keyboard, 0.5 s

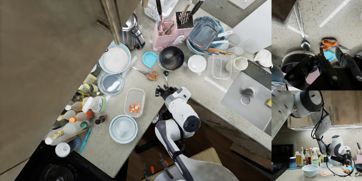R 169 749 69, -14 86 49, -99 -9 -12, 31. Camera 861, 0 100 6, 100 0 0

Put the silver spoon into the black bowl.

> d36 f6 s6 i3 l2 x1
